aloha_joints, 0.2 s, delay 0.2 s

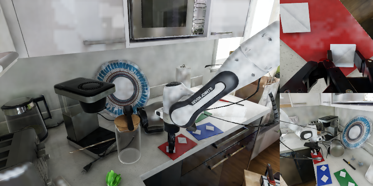R joints -5 1 -3 -138 0 140 -30, 486 -70 16, -1 -1 -100, -38 93 0, 43. Camera 281 533 576, 49 -78 -38, -85 -52 -3
[-0.092, 0.023, -0.046, -2.408, 0.000, 2.447, -0.529, 0.49]

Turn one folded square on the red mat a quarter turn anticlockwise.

[-0.092, 0.023, -0.046, -2.408, 0.004, 2.450, -0.530, 0.51]
